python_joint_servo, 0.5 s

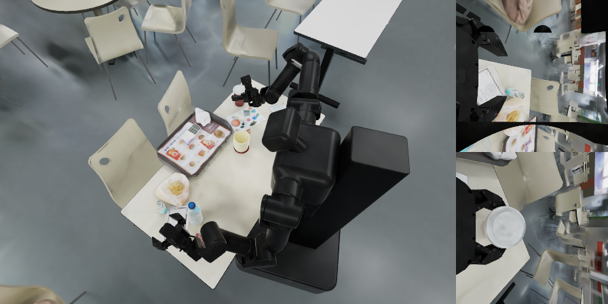R joints 7 -102 48 -124 -112 -41 -50, 376 -582 63, 55 -53 -64, -70 -72 0, 77. L joints 0 10 22 -133 -27 68 -63, 480 336 114, 78 -24 -59, -27 -96 2, 108. Camera 92 585 1312, 15 -50 -85, -96 -29 0
right.servo_j([0.123, -1.785, 0.834, -2.172, -1.963, -0.710, -0.871])
right.gripper.move(0.077)
left.servo_j([-0.003, 0.170, 0.377, -2.319, -0.470, 1.188, -1.093])
left.gripper.move(0.108)

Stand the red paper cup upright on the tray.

right.servo_j([0.106, -1.842, 0.847, -2.214, -2.006, -0.730, -0.853])
right.gripper.move(0.071)
